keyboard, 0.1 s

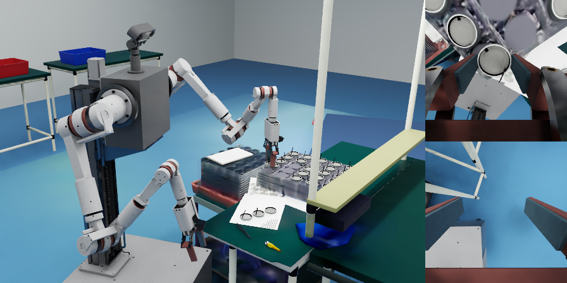R -44 874 1313, 27 96 -8, -33 2 -94, 78. L 254 781 1881, 0 100 0, 24 0 -97, 47. Base. Camera 902, 0 34 94, 100 0 0

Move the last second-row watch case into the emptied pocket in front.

L> a3 f5 w5 x20
